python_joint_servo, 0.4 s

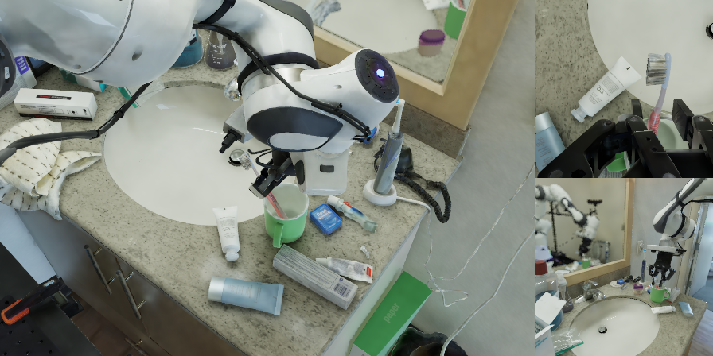R joints -6 23 -13 -113 30 117 45, 544 -87 117, -10 44 -89, 99 14 -4, 35. Camera 132 -474 874, 44 41 -80, 68 -74 0
arm.servo_j([-0.100, 0.394, -0.231, -1.964, 0.528, 2.037, 0.783])
arm.gripper.move(0.035)

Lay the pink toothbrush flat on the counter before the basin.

arm.servo_j([-0.103, 0.394, -0.228, -1.964, 0.528, 2.037, 0.783])
arm.gripper.move(0.000)
